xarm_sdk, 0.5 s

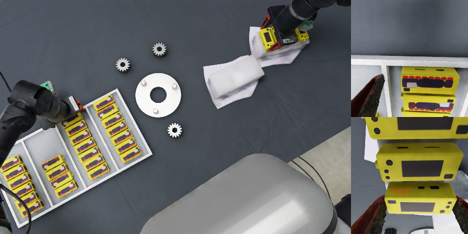R 387 -411 96, 7 25 -96, -95 31 1, 60. L 515 184 34, 0 1 -100, -6 -100 -1, 86. Camera 217 8 919, 15 -10 -98, -55 -84 0
right.set_servo_cartesian([386.9, -410.6, 96.2, 179.4, 15.2, -108.1])
right.set_gripper_position(588)
left.set_servo_cartesian([514.7, 183.8, 34.0, -179.3, 0.1, -3.4])
left.set_gripper_position(841)

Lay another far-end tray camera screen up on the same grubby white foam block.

right.set_servo_cartesian([386.8, -410.3, 90.3, 179.3, 15.2, -108.0])
right.set_gripper_position(460)
left.set_servo_cartesian([515.5, 179.7, 27.1, -179.9, 0.1, -3.7])
left.set_gripper_position(716)
